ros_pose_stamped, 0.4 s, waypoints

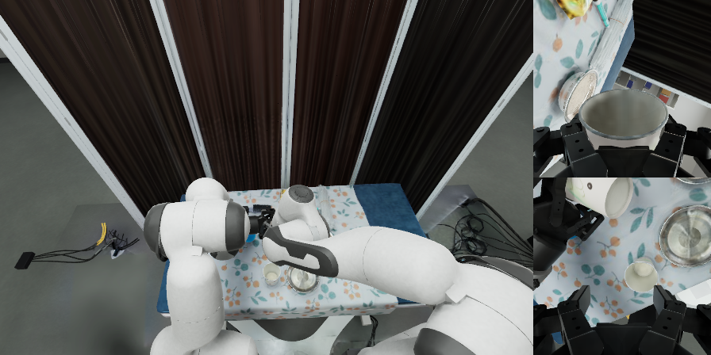R 349 81 230, 4 22 -98, -52 -83 -21, 68. L 492 53 148, 23 -95 -21, 40 -11 91, 66. Camera -96 75 1107, 66 4 -75, 2 -100 -3
right_pose: {position: {x: 0.3493, y: 0.0807, z: 0.2303}, orientation: {x: -0.957, y: 0.269, z: 0.009, w: 0.111}}
right_gripper: {position: 0.0677}
left_pose: {position: {x: 0.4916, y: 0.0534, z: 0.1481}, orientation: {x: 0.742, y: 0.235, z: -0.045, w: 0.626}}
left_gripper: {position: 0.0659}

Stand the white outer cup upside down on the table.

right_pose: {position: {x: 0.4047, y: 0.0621, z: 0.2402}, orientation: {x: -0.981, y: 0.118, z: 0.019, w: 0.154}}
right_gripper: {position: 0.0678}
left_pose: {position: {x: 0.4930, y: 0.0537, z: 0.1482}, orientation: {x: 0.592, y: 0.505, z: -0.286, w: 0.559}}
left_gripper: {position: 0.0660}
